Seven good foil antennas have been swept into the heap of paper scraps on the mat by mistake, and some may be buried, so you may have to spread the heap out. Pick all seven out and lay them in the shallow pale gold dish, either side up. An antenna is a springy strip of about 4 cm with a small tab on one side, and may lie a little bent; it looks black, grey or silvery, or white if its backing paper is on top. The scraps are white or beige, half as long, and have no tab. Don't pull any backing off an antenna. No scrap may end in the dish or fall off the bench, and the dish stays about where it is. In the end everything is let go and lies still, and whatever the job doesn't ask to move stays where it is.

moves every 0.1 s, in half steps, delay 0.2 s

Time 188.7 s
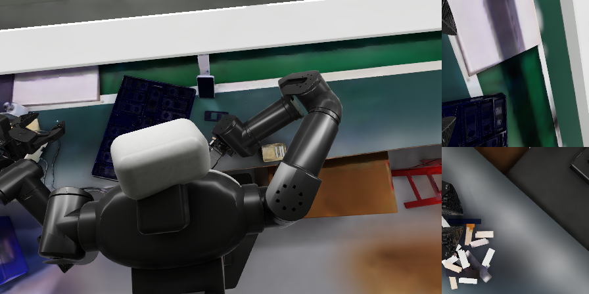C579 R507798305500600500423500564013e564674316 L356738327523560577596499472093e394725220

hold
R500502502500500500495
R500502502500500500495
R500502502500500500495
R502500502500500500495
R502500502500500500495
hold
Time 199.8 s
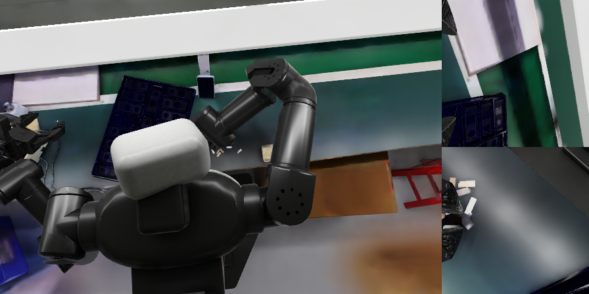C579 R491797310500600500423500564016e543669323 L356738327523560577596499472093e394725220

hold
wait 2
R500500500500498500495
R500500500500498500495
R500500500500500498495
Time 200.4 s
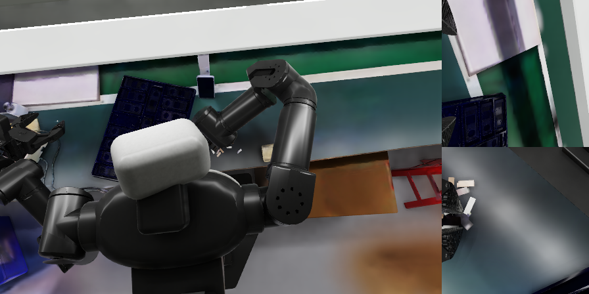C579 R490797311500600500423500564015e544670323 L356738327523560577596499472093e394725220

R500500500500500500495
R500500500500500500495
R500500500500500500495
R500500500500500500495
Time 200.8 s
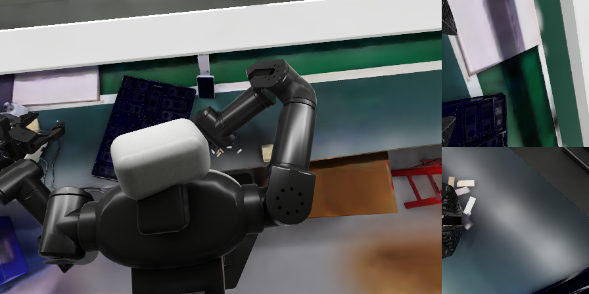C579 R491797311500600500423500564010e544670323 L356738327523560577596499472093e394725220

R500500500500500500495
R504488500500500500508
R506476501
R506478501
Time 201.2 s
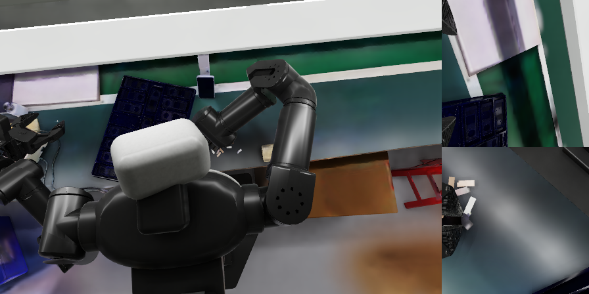C579 R491797311500600500423500564010e544669323 L356738327523560577596499472093e394725220

R512482503
R522484504
R528484505
R526484503
